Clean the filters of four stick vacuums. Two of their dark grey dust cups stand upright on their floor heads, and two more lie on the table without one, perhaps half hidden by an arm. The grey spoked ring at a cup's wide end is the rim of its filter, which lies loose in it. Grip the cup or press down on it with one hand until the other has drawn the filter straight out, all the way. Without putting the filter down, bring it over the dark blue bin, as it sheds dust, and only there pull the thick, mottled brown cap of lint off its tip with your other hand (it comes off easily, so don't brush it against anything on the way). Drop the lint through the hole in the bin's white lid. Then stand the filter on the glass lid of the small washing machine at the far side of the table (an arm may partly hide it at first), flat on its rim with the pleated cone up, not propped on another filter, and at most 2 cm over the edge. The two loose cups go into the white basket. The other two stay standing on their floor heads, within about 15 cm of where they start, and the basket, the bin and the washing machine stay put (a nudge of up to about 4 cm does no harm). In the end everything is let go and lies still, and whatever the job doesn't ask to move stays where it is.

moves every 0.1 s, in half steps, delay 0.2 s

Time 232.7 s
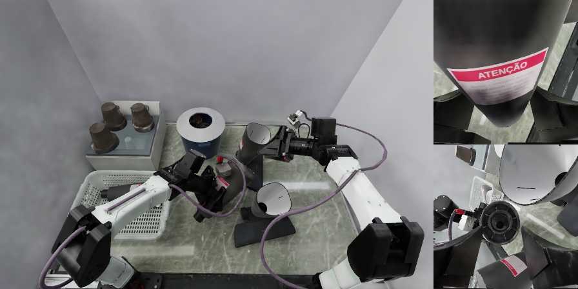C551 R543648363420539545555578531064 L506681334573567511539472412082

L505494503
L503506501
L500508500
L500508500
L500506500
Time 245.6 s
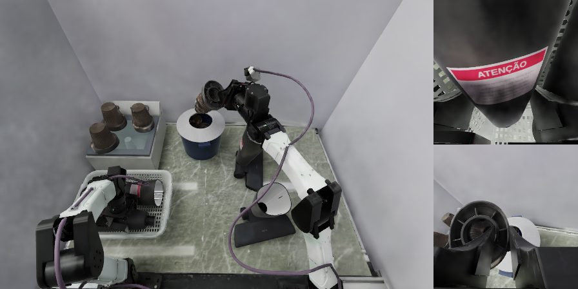C551 R508621412459502591584539537024 L418707323476597492510511599082

L499498490
L501498491
L503498490
L502498493
L503498495
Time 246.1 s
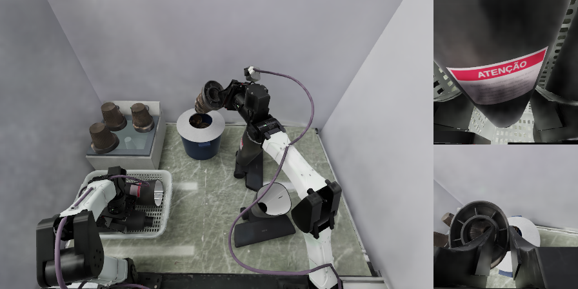C551 R508621412459502591584539537024 L417707322473596490509512599082

hold
hold
L502498499499500498514
L502498499499500498506
L502498499499500498506
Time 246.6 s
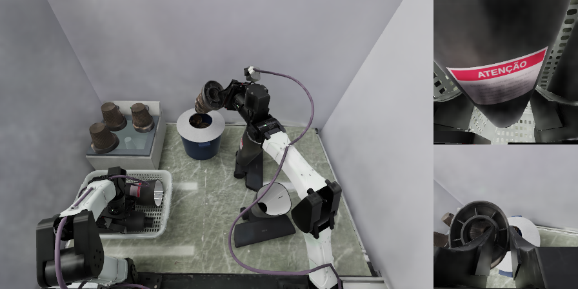C551 R508621412459502591584539537024 L417707321473596490508513599082

hold
hold
hold
L512488498
L521478499
L546452504
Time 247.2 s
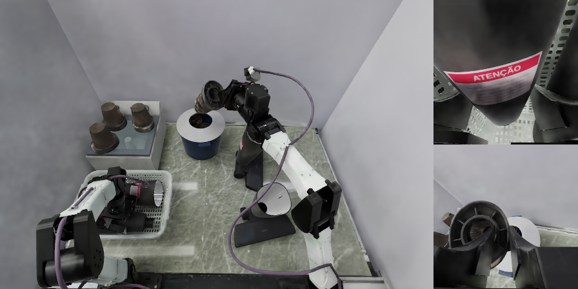C551 R508621412459502591584539537024 L417707321473596490508513599086

L570430508
L582416517506508500500
L578414524513508500500
L565420537523522499500
L558424552531538498500
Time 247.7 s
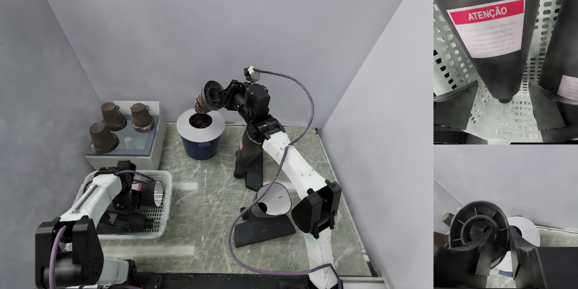C551 R508621412459502591584539537024 L425697322472596490512514598087

L552432571540552499500
L548434585545564502500
L546440598550572504500
L545440614553576505500
L546438624558578508500
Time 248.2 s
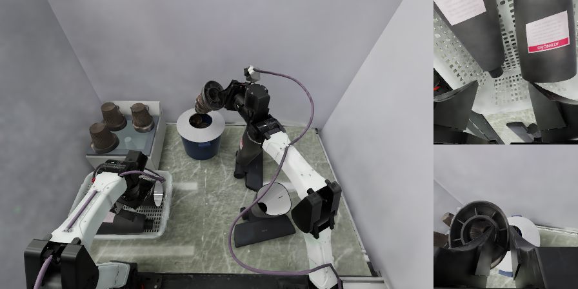C551 R508621412459502591584539537024 L435684328473596510535500594087

L549432633561578511500
L556428635563580512500
L559422638566580514500
L565416641566580516500
L568410639569580517500
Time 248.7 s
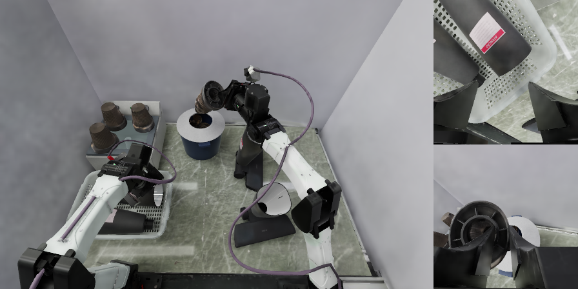C551 R508621412459502591584539537024 L440678342479589540570485570087

L572404638572580518500
L577402639572580520500
L580400636573578522500
L583402632573578524500
L586404629574578526500
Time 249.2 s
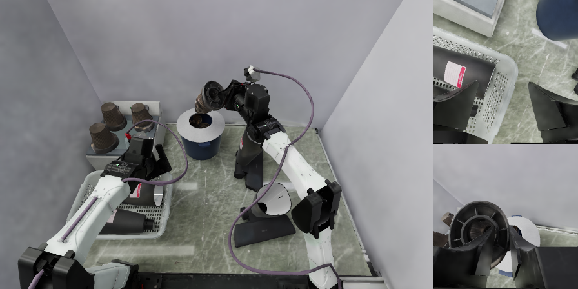C551 R508621412459502591584539537024 L447669359493573568593480530087

L588402624577576527500
L591400619579576528500
L593398612582574529500
L595396605585574533500
L595394601587572532500
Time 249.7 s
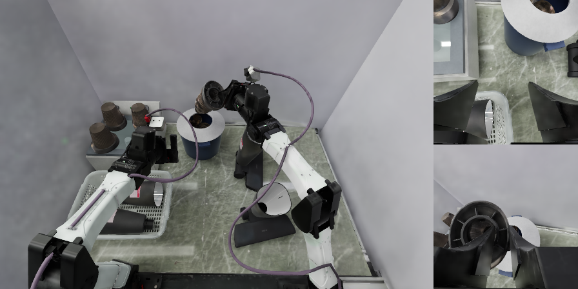C551 R508621412459502591584539537024 L456661376514552585599493488087

L597390592591570532500
L597388586594570534500
L596382577596568533500
L594378572600566534500
L585376558596558527500
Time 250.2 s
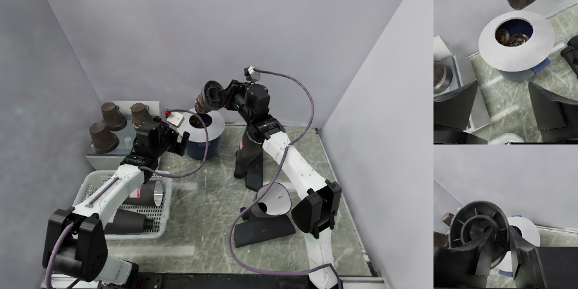C551 R508621412459502591584539537024 L467655391539529588587521455087

L575376546590550522500
L558388529575538515500
L544396519565530510500
L533410510552520504500
L525424506542516500500
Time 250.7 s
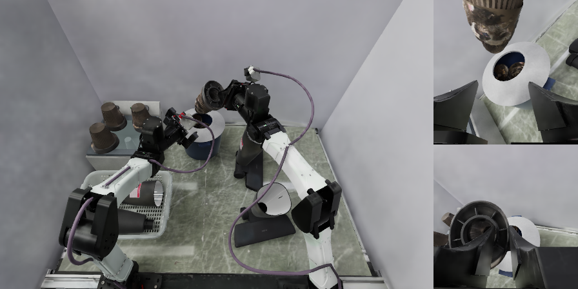C551 R508621412459502591584539537024 L477649400559509580567549445087

L521434506535512499500
L519440506531510498500
L519444506529510499500
L517446507527508497500
L515448506525508498500
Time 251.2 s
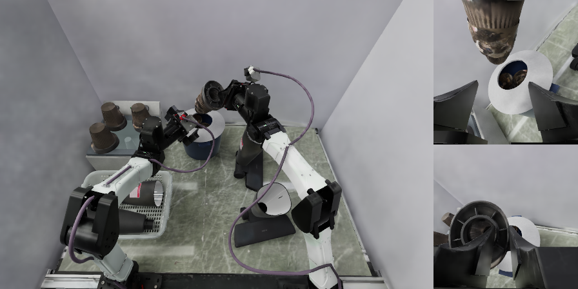C551 R508621412459502591584539537024 L479645400563503578564555446087

L511452502522506497500
L508458499518504496500
L504470499514502497500
L502482499508500497500
L502490499
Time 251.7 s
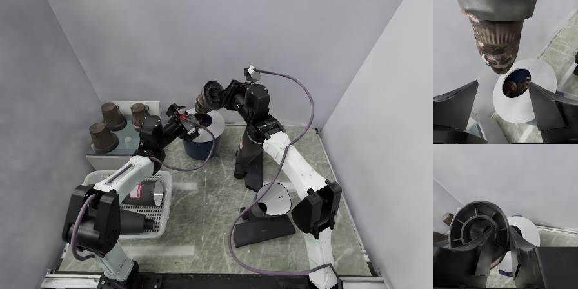C551 R508621412459502591584539537024 L481640401566496575562560449087

hold
hold
hold
hold
hold
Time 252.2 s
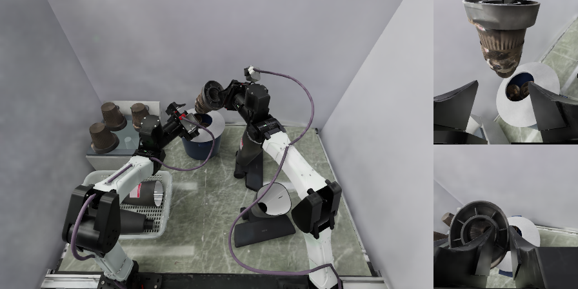C551 R508621412459502591584539537024 L481638401566493575562561451087

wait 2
L498504501
L498504501
hold
L503504508
L508504516496498501500
L518502534494496500500
L527506550492496501500
L538512557492496501500
L543518559492498501500
L538520550492498503500
L532516544494498502500
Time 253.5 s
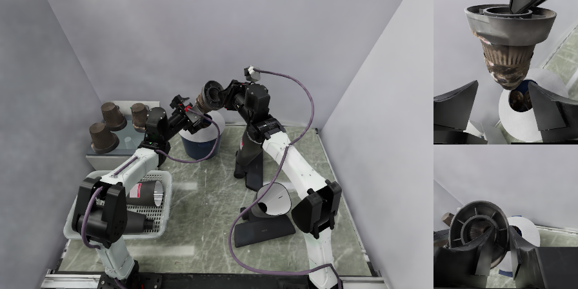C551 R508621412459502591584539537024 L485636408565493576563560451087

L520514529
L513508521
L508510512
L504508507
L503510503
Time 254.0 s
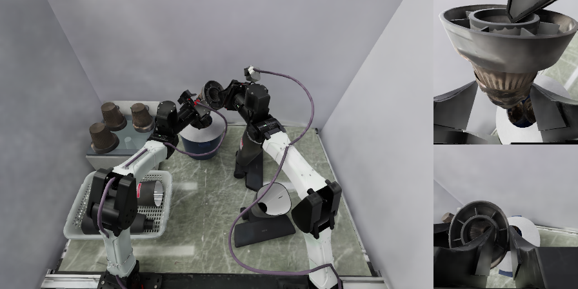C551 R508621412459502591584539537024 L491637415564495576563560450087

L503510503
L503510503
L503510503
L503508503498500501460
L503506501498500501460
L500500500500500500460
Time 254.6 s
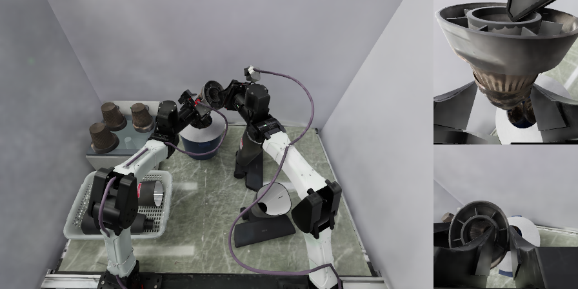C551 R508621412459502591584539537024 L491638416564496577563559450082

L498498501500500500471
L498498501500500500472
L498498501500500500472
L495506504
L489514506
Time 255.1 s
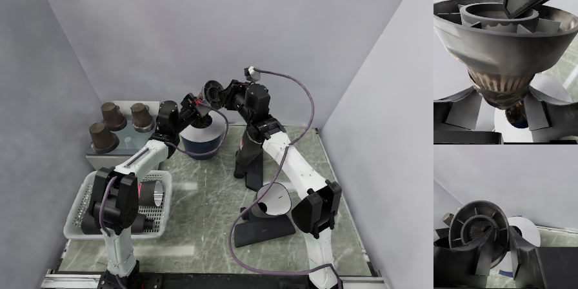C551 R508621412459502591584540537024 L491638416564497577563559450064

L475536515
L465558522
L455578528
L444594529496500499490
R500494500 L443588526491496499490
R500486500 L448586528482500491490
R500486500 L468564519480512479490
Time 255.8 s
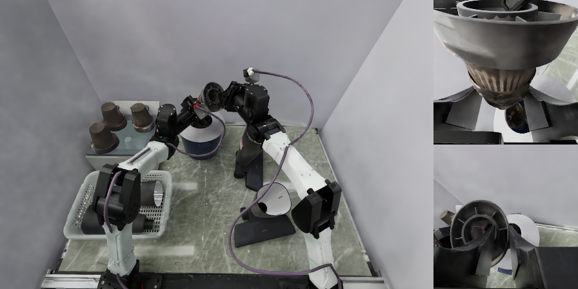C551 R508623412459504591585539536024 L490643418567493574562560450064

R500486500 L498534507481524468490
R500486500 L511518502480532460490
R500490500 L515502501479536456490
R500492500 L516492499477538457490
R500494500 L515492495476538460490
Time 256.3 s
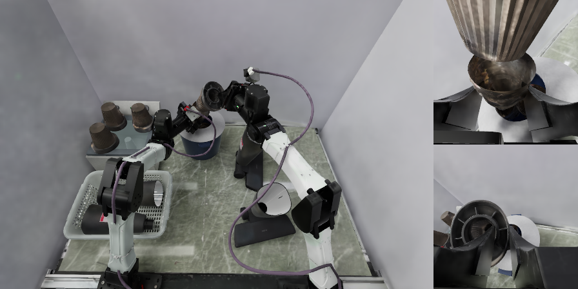C551 R508622412459503591584539537024 L486658423571496570565543437064

R500494500 L514496491475538462490
R502494499 L511498488479530469490
R502494499 L508502487478530472490
R502496499 L506504487476530472490
R500496500 L502498489482526477490
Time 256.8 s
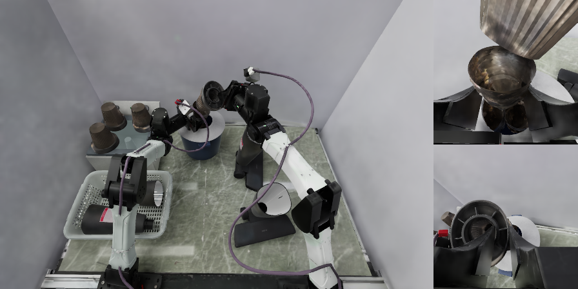C551 R508622412459502591584539537024 L489658424580489559560522423064

R500496500 L497500491483520482490
R500496500 L494500489487516486490
R502496499 L493496492492512490490
R502496499 L491494492496508493490
L487498494497506497490
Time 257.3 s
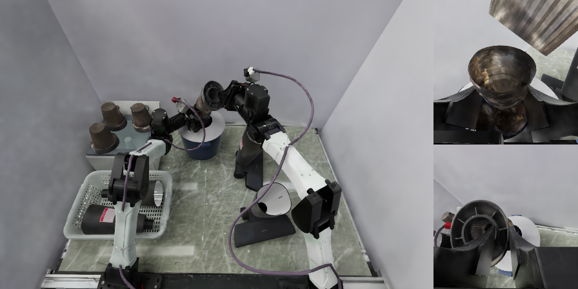C551 R508622412459502591584539537024 L491659423585485550552508415064

L486500496
L485500499
L485500501
L492500501
hold
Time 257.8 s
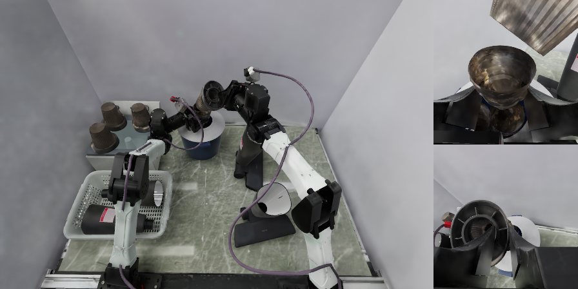C551 R508622412459502591584539537024 L490659423586484548549505413064

L504502499
L504502499
L504502499
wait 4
L508502499
L513500500
L513502500
L508502499
L504502501500498500524
L506502500500498500524
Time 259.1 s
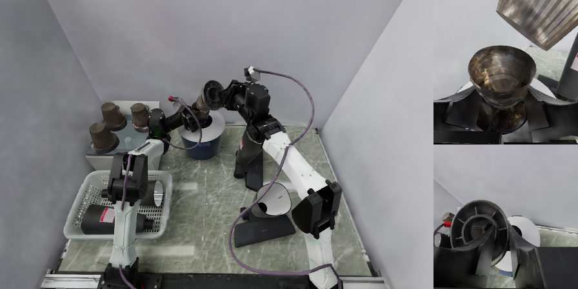C551 R508621412459502591584539537024 L489659423586484548549505413064

L504500501500498500522
L504502501
L504502501
L504502501
hold
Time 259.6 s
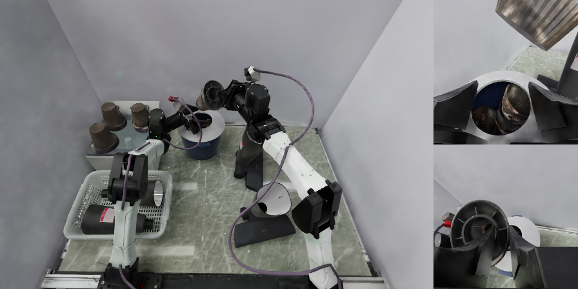C551 R508621412459502591584539537024 L489659423586484548549505413087

hold
hold
hold
hold
hold
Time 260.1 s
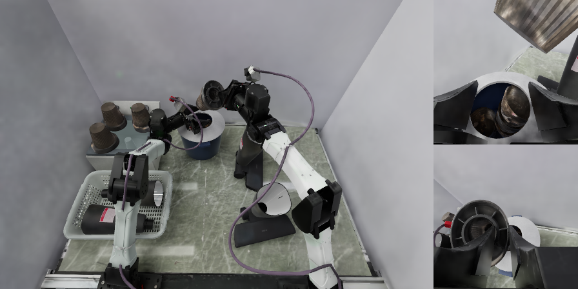C551 R508621412459502591584539537024 L490658423586484549550505413087

hold
hold
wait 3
R498500501498498507490 L493492492496502499500
R496500501496498514490 L487486486492504496500
R490498501490494533490 L469468466483506493500
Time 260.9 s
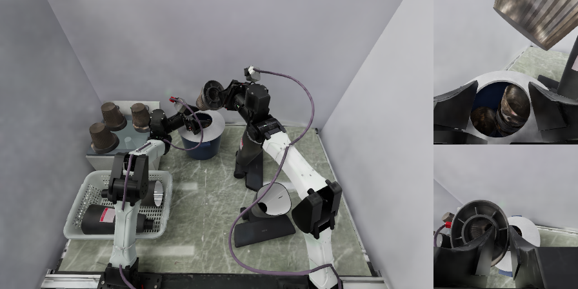C551 R508621412459502591584539537024 L490659423586484549550505413087

R484496503485490549490 L458442445475508487500
R480494505479484568490 L447400423466508480500
R479500507475480582490 L440370410459508474500
R477508508469476589490 L449350405456506470500
R473520509464474593490 L462350405453506467500
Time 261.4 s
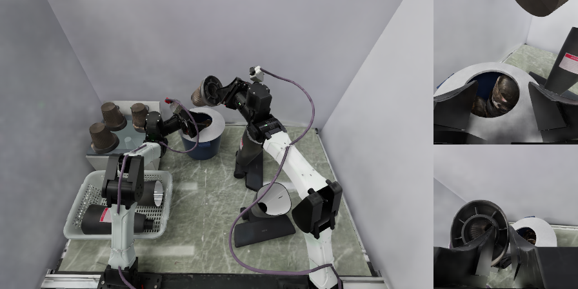C551 R507617411457497590571560536024 L485659416586488550549489414087

R468524506462470593490 L472358410448506465500
R469526508462468593490 L475370420445504462500
R470540512459466590490 L471378434442498459500
R472552518457464586490 L469378445440494455500
R474568524459468573490 L469376466442488452500
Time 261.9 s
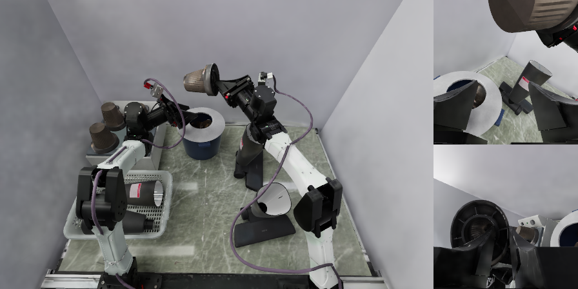C551 R504609410451483586523592531024 L480632401584484552543462419087

R476580529462470562490 L471374482445484449500
R480586528468478543490 L474386498455482454500
R482584527474482530490 L477392508464482457500
R486582526480488515490 L480412505476486466500
R487580525483492506490 L485426501483490474500
